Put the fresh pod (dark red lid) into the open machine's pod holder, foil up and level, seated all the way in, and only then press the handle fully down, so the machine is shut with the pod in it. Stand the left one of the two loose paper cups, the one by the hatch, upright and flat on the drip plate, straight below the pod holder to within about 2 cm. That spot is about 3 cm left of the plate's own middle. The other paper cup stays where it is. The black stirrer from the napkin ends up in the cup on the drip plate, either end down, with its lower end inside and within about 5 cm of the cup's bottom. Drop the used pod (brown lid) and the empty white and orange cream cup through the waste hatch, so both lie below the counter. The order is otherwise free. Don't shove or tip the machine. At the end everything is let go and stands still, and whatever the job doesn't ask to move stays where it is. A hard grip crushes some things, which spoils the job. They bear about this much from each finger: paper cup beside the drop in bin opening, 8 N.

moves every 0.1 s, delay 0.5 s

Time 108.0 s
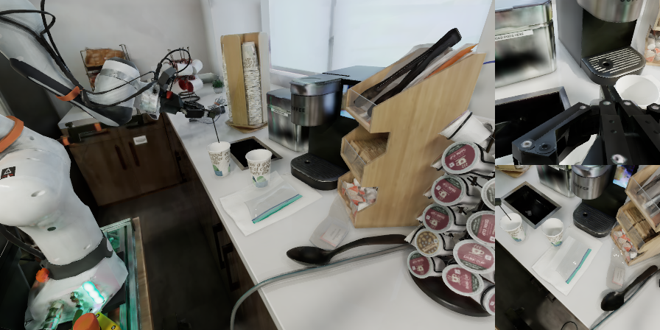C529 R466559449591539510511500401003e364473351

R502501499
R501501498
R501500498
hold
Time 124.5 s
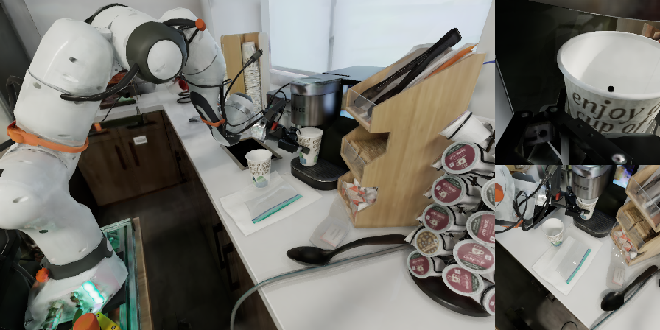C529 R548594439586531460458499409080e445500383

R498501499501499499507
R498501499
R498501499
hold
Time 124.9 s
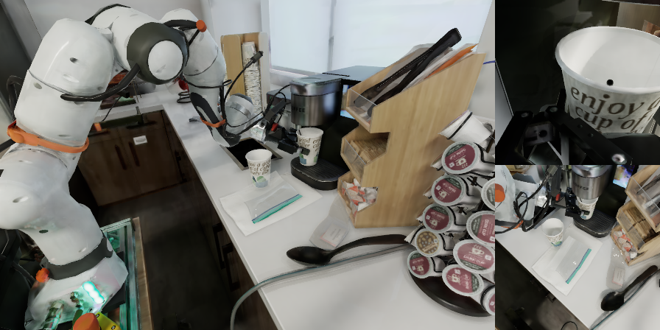C529 R548595439586531460458499409081e445500383

hold
hold
R500498499
R500497499
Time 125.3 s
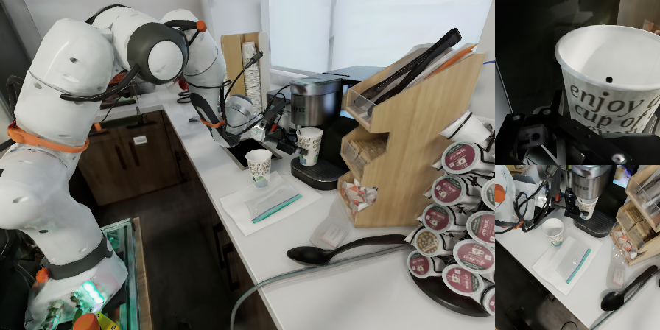C529 R548595439587530460458499409088e445500383

R500497499
R500497500
R499498500
hold
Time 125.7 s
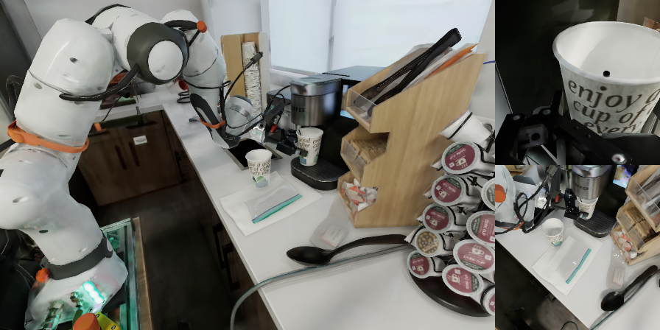C529 R548595439587531461459500409088e445500383

hold
hold
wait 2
R495500499
R489500498
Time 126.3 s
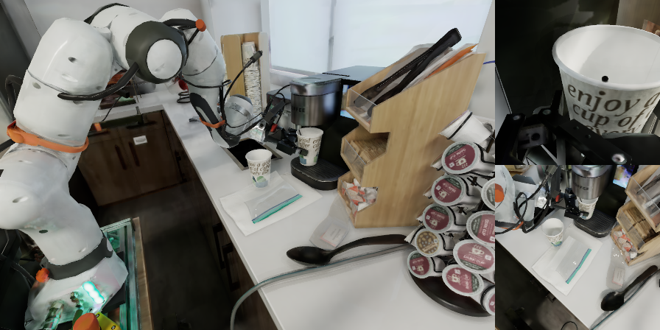C529 R548595439587530461459500409088e445500383

R484498500
R481496502
R479492505
R477490507
R471481510
R466473513
R462469516
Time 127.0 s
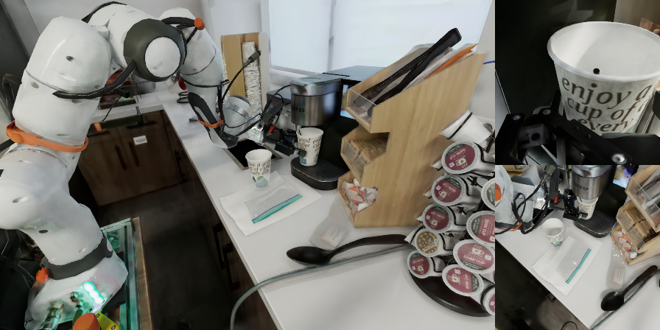C529 R546595438587530461460500409088e444499382

R460467517
R467475513498502500500
R476482507497502500500
R484489502497503501500
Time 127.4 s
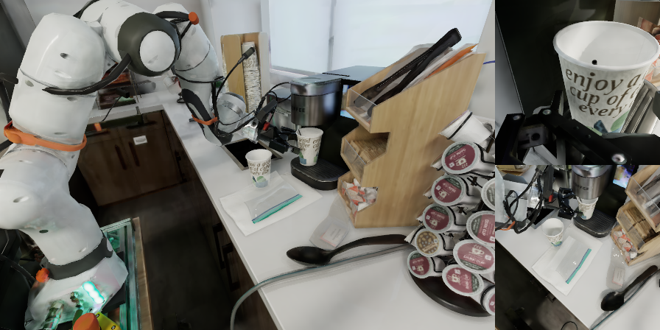C529 R541593441587531463461500408088e441496382

R489493499497503501500
R491494500497503501500
R492495500497503501500
R493496500497503501500
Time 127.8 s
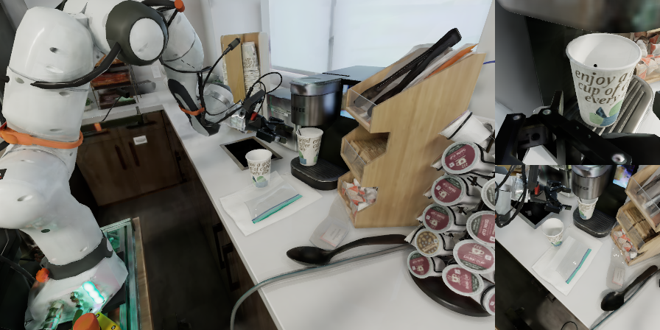C529 R530584448588531464461503408088e435492383

R493496499497502501500
R494496499497502501500
R495496499497502501500
R495496499497502501500
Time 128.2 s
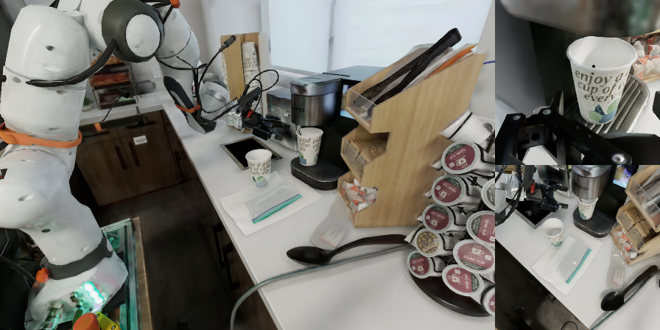C529 R529583448588531463461503408088e434490383

R496497500497502501500
R497498501
hold
hold
R503500501
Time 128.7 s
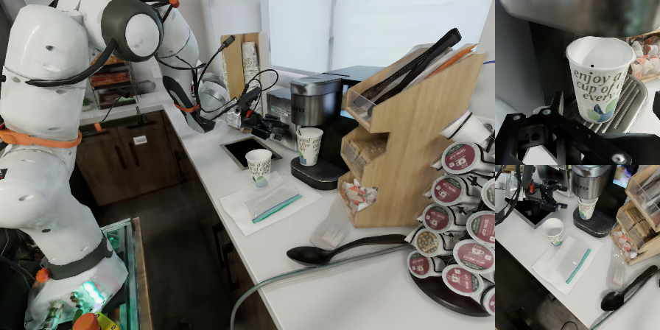C529 R528582448587531462460502408088e434490384

R503501501
R502501501
R502502500
R501503500
